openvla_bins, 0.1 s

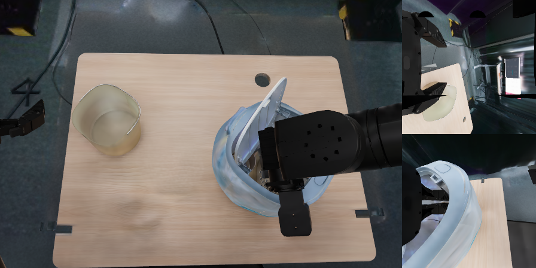R 199 59 720, 35 7 93, -93 16 34, 7. L -387 -85 693, 16 -54 82, 97 25 -2, 108. Camera 838, 5 -34 -94

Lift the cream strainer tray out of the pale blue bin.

128 125 129 128 125 114 11 128 128 128 128 128 128 255
